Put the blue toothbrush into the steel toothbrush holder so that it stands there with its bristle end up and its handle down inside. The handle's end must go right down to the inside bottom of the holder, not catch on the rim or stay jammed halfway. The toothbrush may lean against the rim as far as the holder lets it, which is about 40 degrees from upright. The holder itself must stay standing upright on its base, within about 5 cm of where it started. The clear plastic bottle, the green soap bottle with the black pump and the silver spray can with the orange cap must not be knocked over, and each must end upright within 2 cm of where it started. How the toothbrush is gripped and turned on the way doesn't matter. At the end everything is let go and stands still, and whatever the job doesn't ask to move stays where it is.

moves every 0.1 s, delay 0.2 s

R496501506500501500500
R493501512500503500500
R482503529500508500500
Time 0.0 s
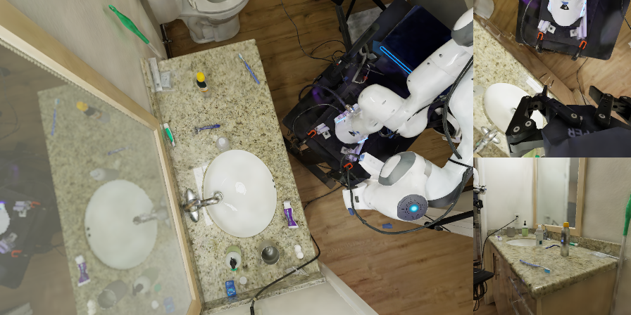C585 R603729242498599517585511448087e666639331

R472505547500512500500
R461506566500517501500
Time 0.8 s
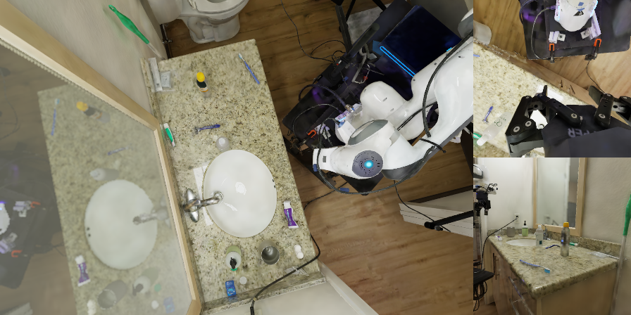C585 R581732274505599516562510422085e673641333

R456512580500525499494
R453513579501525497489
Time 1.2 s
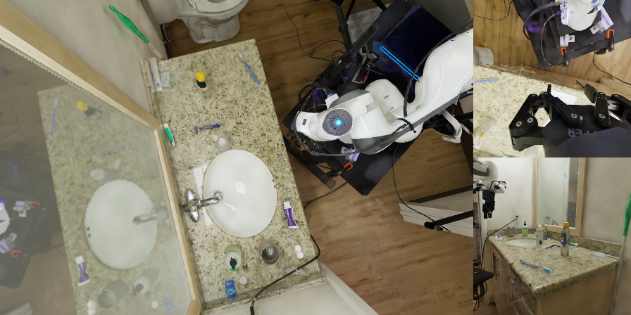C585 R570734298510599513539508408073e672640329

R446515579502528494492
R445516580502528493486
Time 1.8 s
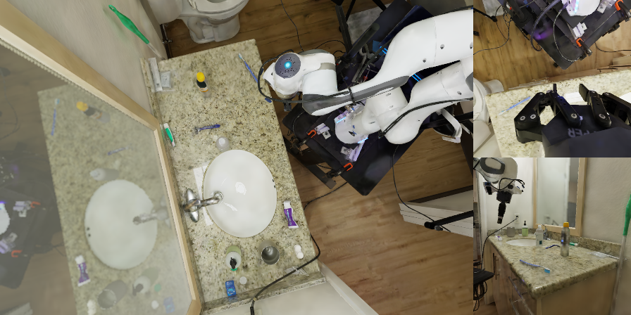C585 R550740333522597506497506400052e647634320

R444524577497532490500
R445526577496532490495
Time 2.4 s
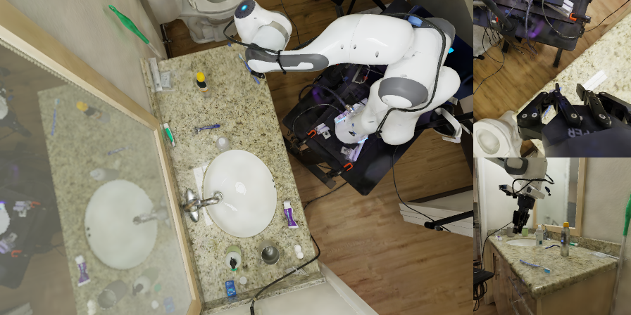C585 R529749366529594485447503415041e604645316

R450553565490535491500
R459556548490528492500
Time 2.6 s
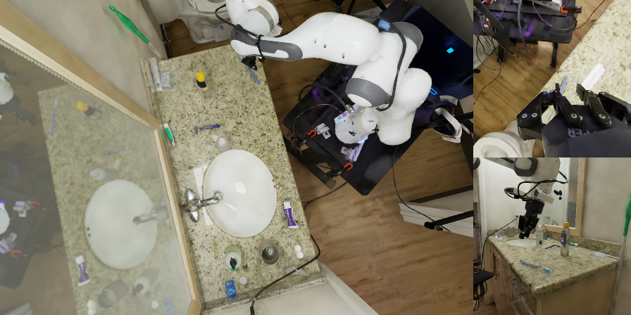C585 R523755377529593475433501426041e591655322

R468555534491520493500
R478543517493511495500
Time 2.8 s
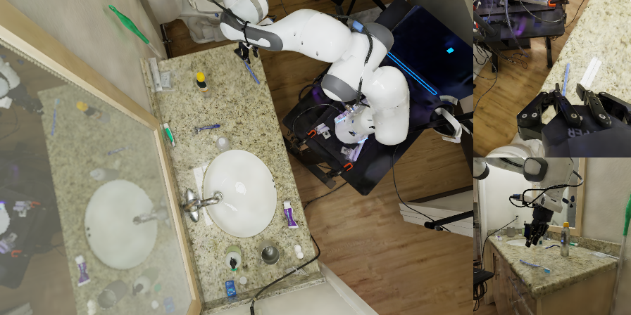C585 R517763386527590466421500438041e583667331

R484530505495506497500
R487513498497503498500
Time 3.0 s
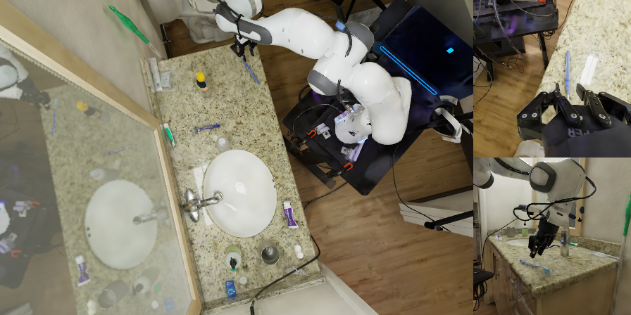C585 R515772391527588460417500444041e579677338

R490501496498503499500
R493495496498503500500
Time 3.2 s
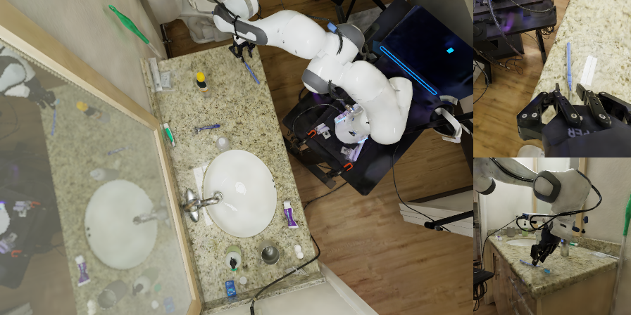C585 R514777391527587459417501445041e577683340

R495494497498503500500
R497496497498503500500
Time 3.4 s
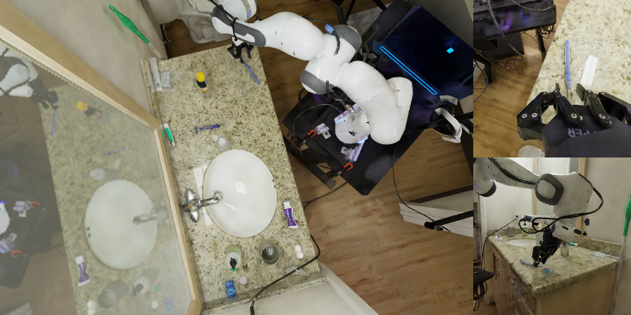C585 R513776391528587460417501444041e577684341

R498497497498503500500
R499499497498502500500
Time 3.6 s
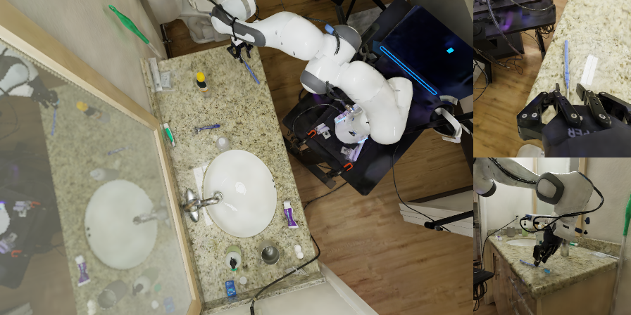C585 R512776391528587460417501445041e577684341

R499500498
hold
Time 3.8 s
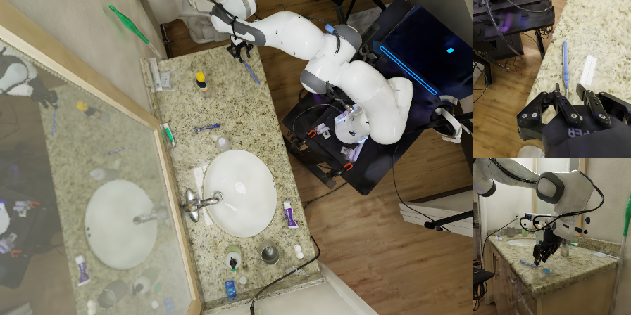C585 R512775391527587459416500446041e577684341

hold
hold
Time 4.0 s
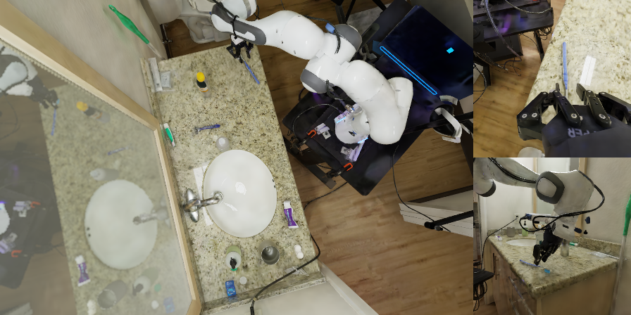C585 R512775391527587458416500446041e577684342

hold
hold
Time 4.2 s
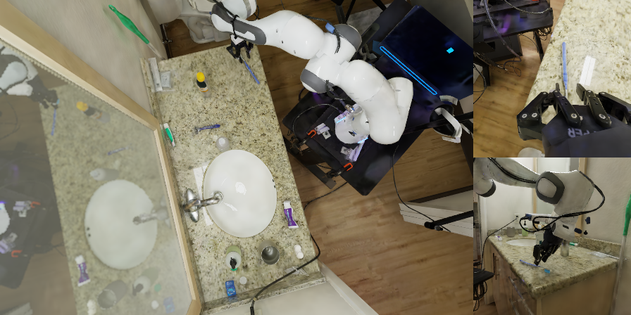C585 R512775391527586458415500447041e577684342

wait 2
R503500496
R505501492500499500500
R508505487500498500500
R510509484
R511510484
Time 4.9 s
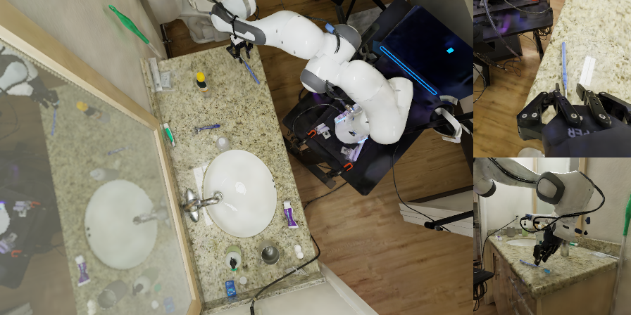C585 R512776390527586457416500446041e577685341

R510507487501497501500
R510505490501497502494
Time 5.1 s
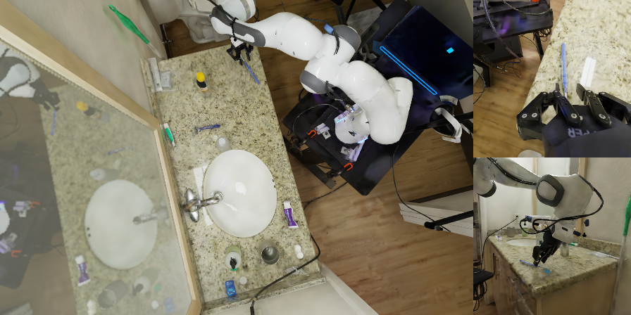C585 R512778388528586457416501446041e576684340

R510503492501497502494
R510504494501498502500
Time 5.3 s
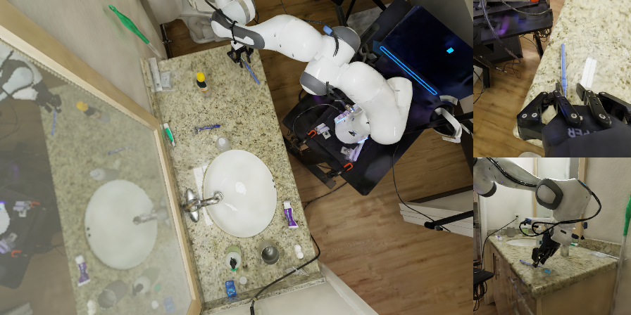C585 R513780386529586457416501446040e576684339

R510504494501498502500
R510504495501498502500
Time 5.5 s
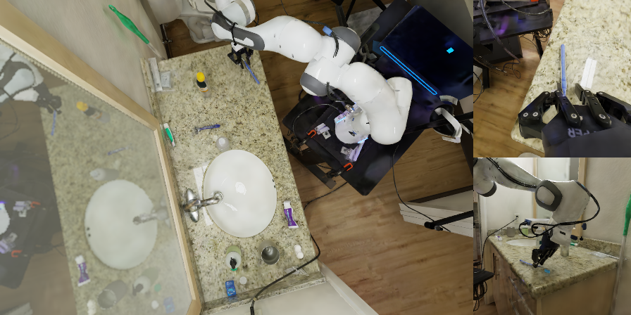C585 R513780385529585457416501446035e576683339

R509503495501497502500
R508501495501497502500
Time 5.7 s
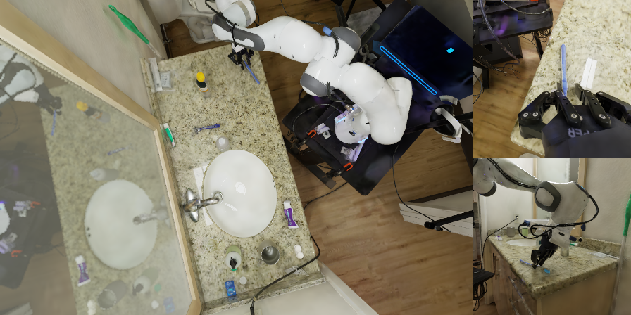C585 R514781385529585457416501446035e576683338

R507500496501497502500
R507500497501498502500
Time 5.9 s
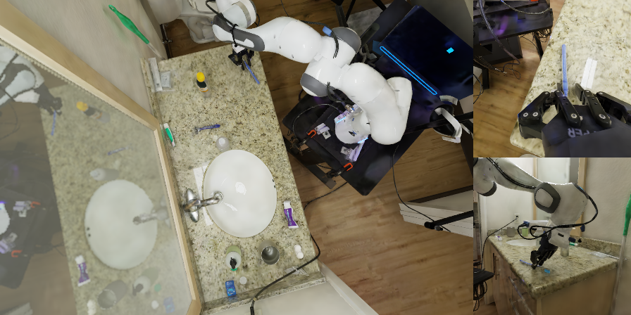C585 R514782385529585457416501446035e576683338

R506500497502498502500
R506500497502498502500
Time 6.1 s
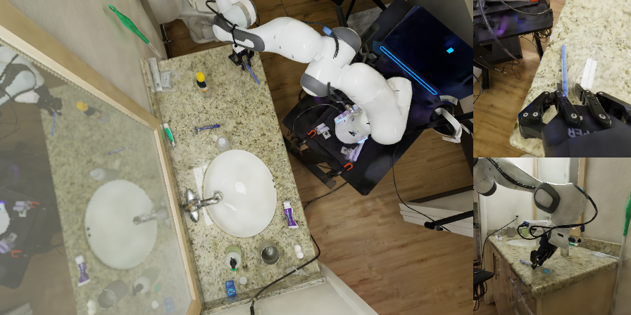C585 R514782384529585456416501446035e576682338

R508500497
R510501497
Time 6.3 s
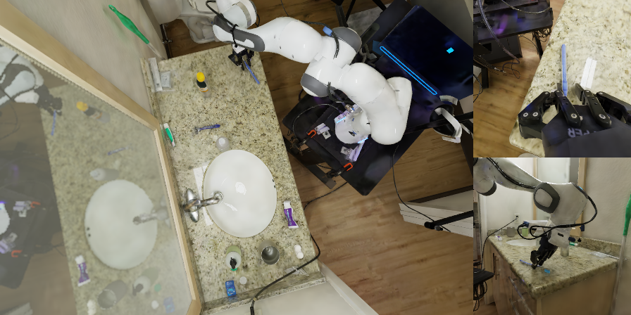C585 R513782384527586458416500445035e576681337

R512502500
R510503502
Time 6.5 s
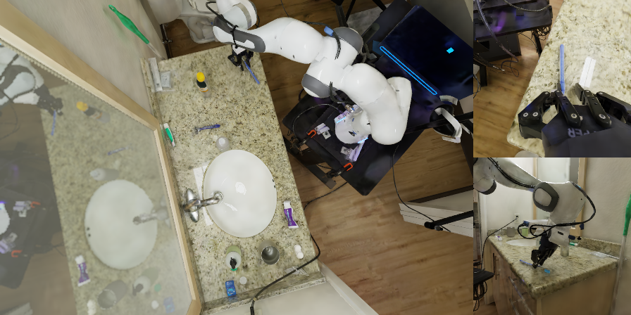C585 R513781383527587458417499445035e577680336

R507503503
R502502503
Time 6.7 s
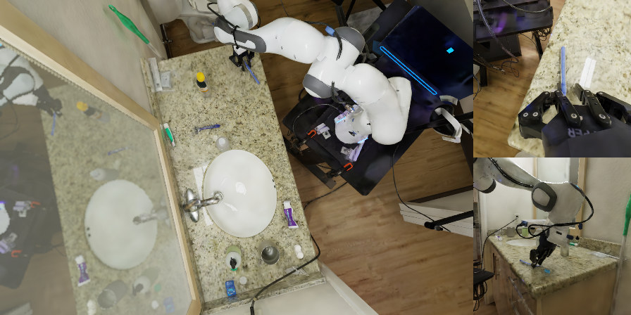C585 R515781383527587458417499445035e577679335

hold
R498500501
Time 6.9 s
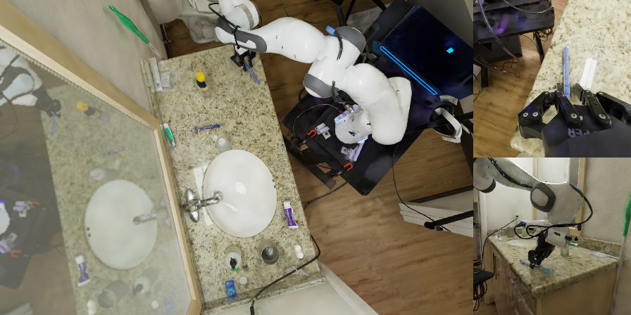C585 R516782383528586458417500445035e577678335

R498500501
R498500501
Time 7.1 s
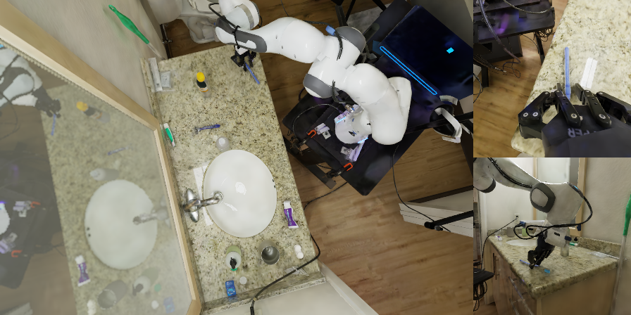C585 R516782383528587458417500444035e577678335

R498500501
R498500502
R498500502
R498500502
R498501501
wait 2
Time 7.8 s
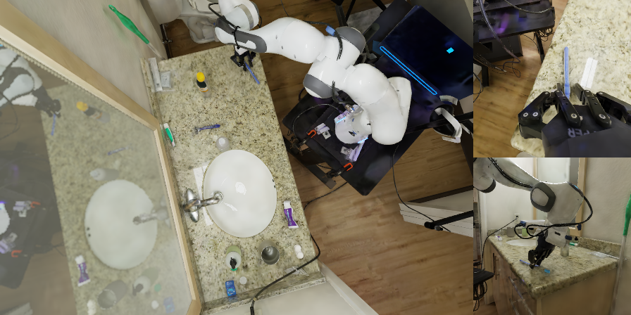C585 R516781384528587459417500444035e577678335

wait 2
R500501501499500500464
R500500500499500500464
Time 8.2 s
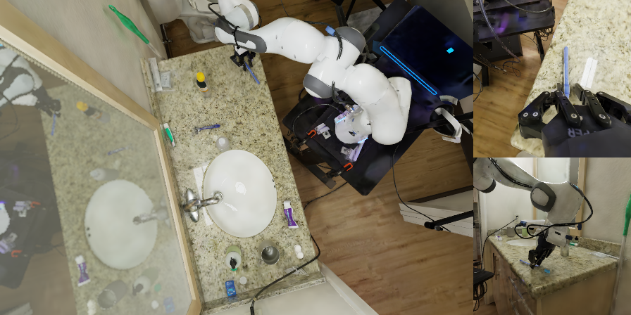C585 R516781384528587459417500444035e577679335

R501500500499500500468
R501500500499500500477
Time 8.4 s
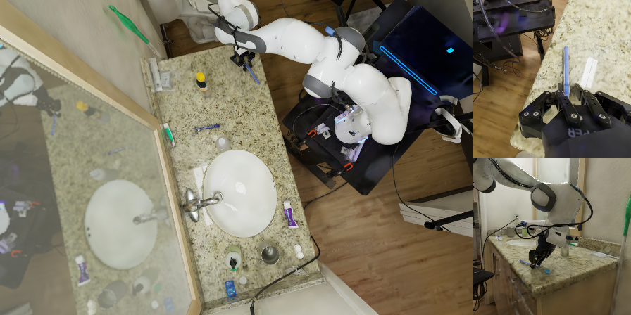C585 R515782384528587459417500444022e577679335

R502500500499500500486
R501500500499500500488
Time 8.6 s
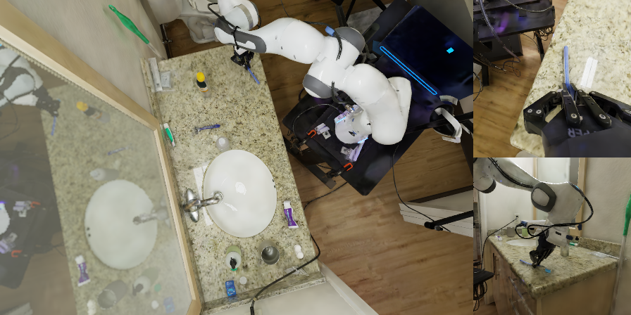C585 R515781384528587459417500444012e577679335

R501493499499500500488
R500486498499500500488
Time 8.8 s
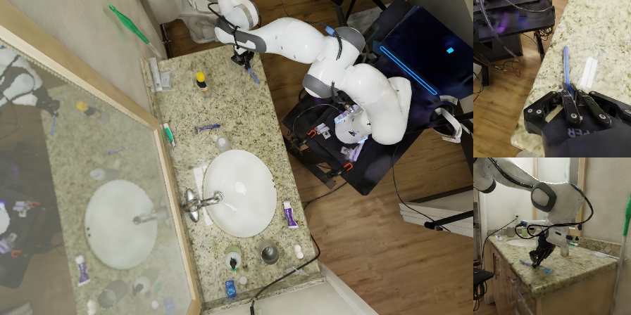C585 R516781384528587459417500444012e577679335

R500467493
R500448487
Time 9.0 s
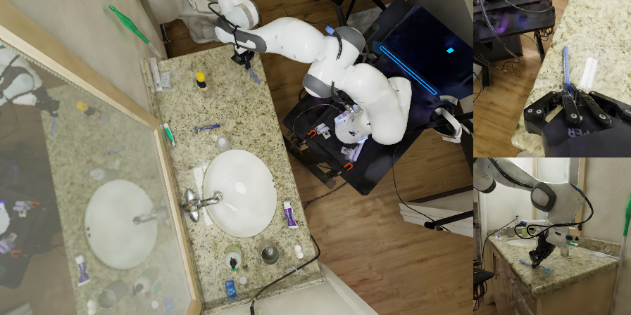C585 R516781384528586458417500444012e577679336

R502431471505493504490
R503420456509486507490
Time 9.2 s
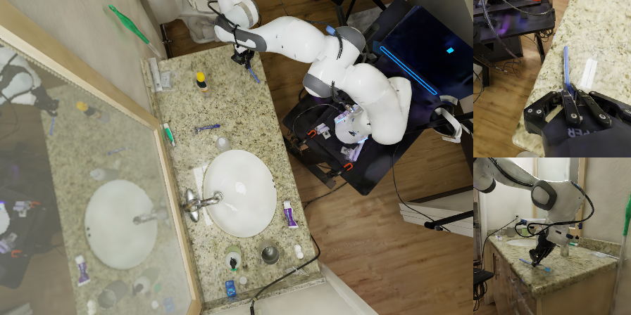C585 R516777384529586458417500444012e578677335

R506423434512480511490
R510432418513476514490
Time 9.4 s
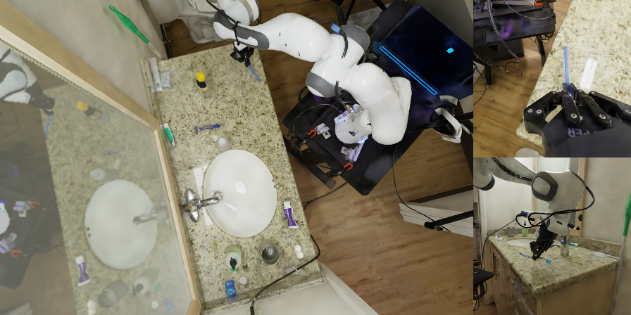C585 R515767382529588463420501440012e580671331

R516447407511474516490
R522458403509473517490
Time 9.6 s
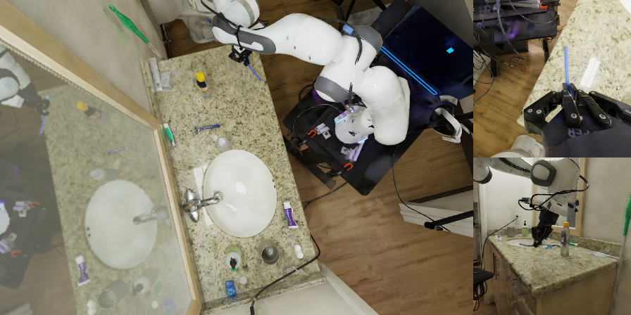C585 R512755373529592474427503431012e586661323

R526468402507474517490
R527473403505476518490
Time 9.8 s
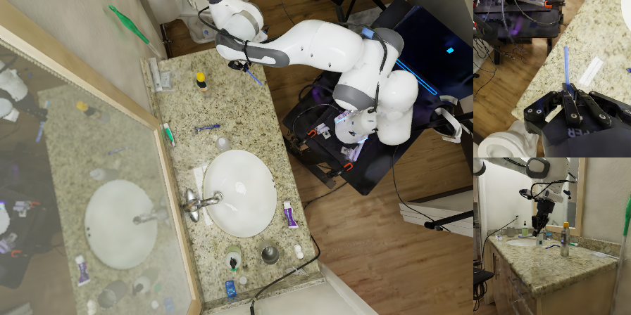C585 R511747360526595485438504422012e595650315

R526476402504477518490
R524478402503478518490
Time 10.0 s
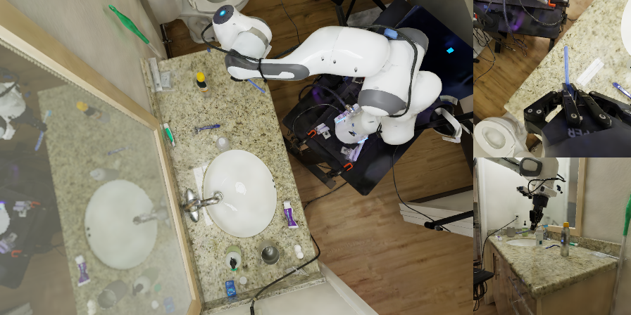C585 R513742347521598493449504414012e606643311

R522479402502478518490
R521481403501479518490
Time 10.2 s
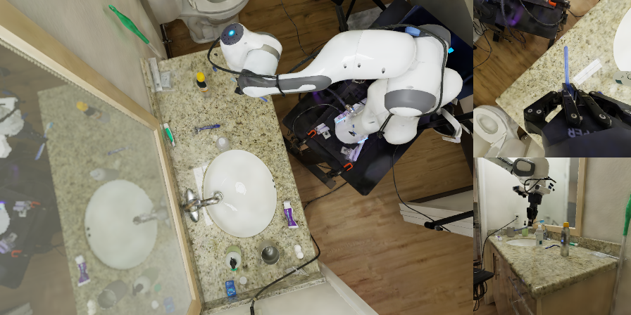C585 R514739333514599498459504409012e616638310

R520483404501480518490
R519485406500480517490
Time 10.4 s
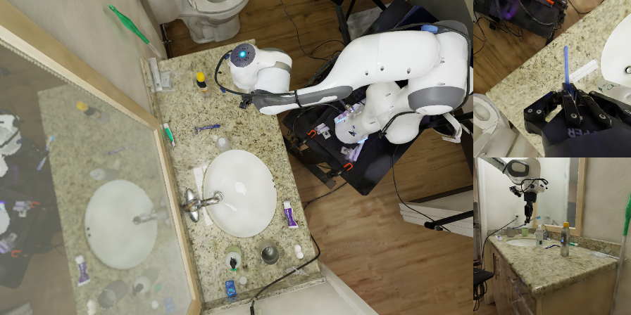C585 R515735319507600501469503405012e625635310

R519487407500481517490
R518488408499481516490
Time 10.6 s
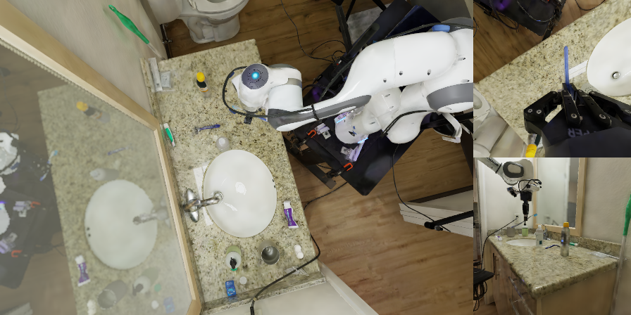C585 R516733304499600502479502402012e632634311

R517489409499482516490
R516490410498482515490
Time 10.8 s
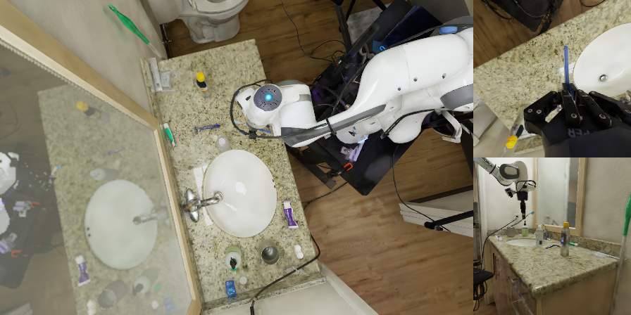C585 R517731290491600503489502401012e636633311

R515491410498483515490
R514492411498483514490
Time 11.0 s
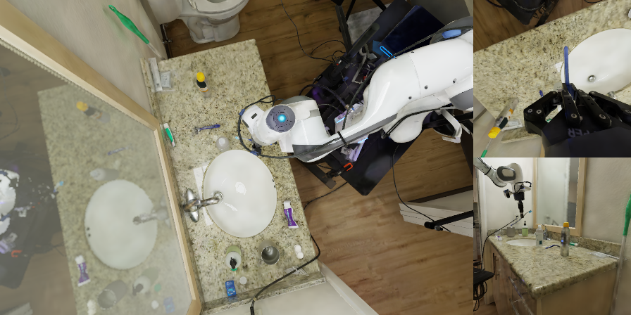C585 R518729276484599501498501400012e638633310

R513493411497484514490
R512494411497484513490
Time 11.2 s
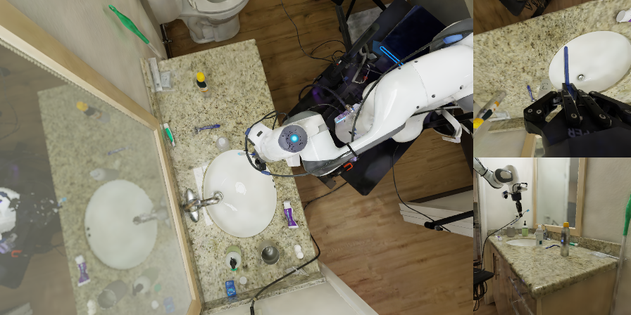C585 R519727262477597499507501400012e639633309

R510496411496484513490
R508498410496485512490
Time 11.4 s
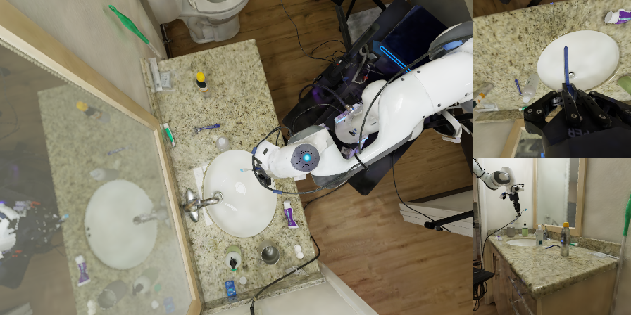C585 R521725248471596496516501401012e639633308

R506498409496485512490
R504498407496485511490
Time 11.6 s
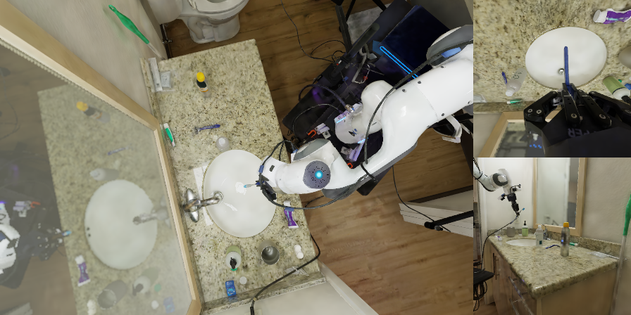C585 R522725235466594492524500403012e638633305

R503498405495486511490
R502499404495486511490
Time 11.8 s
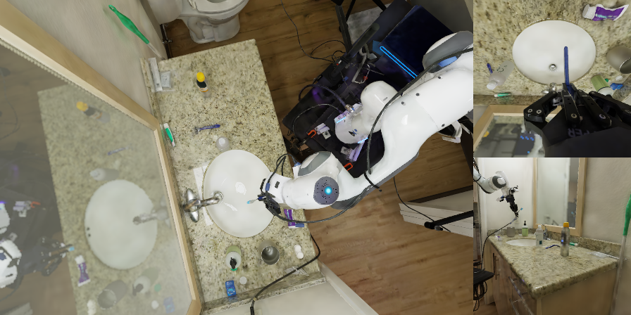C585 R523724221461591488532500405012e636633302

R501500404495486510490
R502501404494486510490
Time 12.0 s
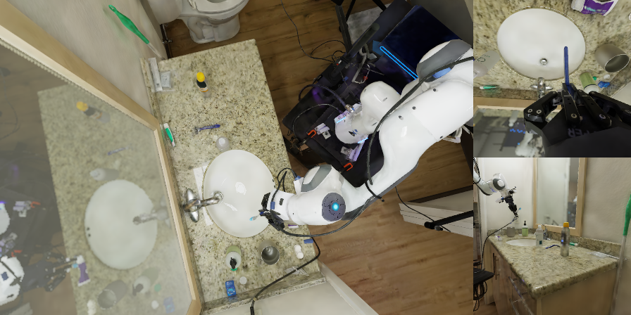C585 R524724207458589483539500408012e633634297

R501502404494487509490
R501503405494487509490
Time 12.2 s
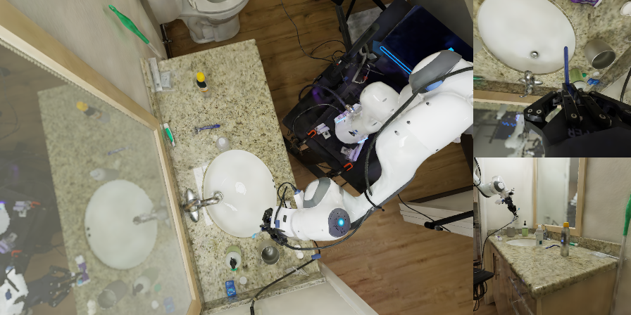C585 R525724194455586478545501411012e629636292

R501504415495490506490
R501505425496494504490
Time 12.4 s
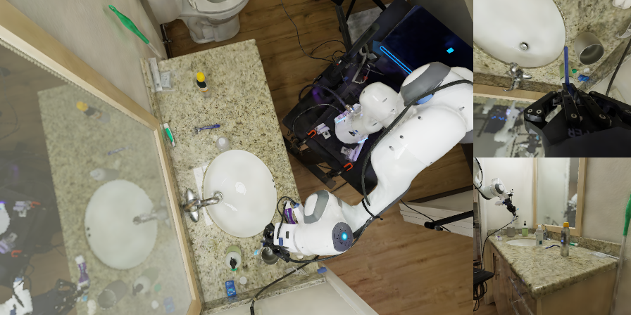C585 R525724180453584473551501414012e625638286

R500503443497497503490
R499502458498498502490
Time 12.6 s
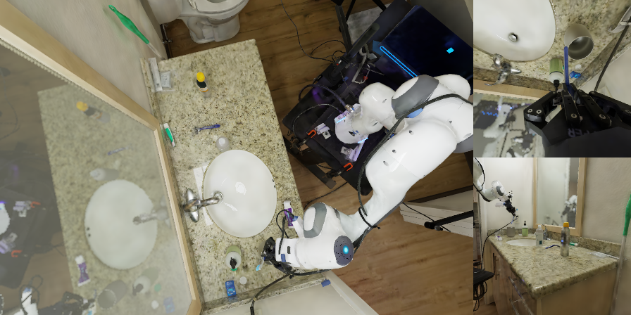C585 R526726169452582469555500416012e622641281

R500500475
R500498486
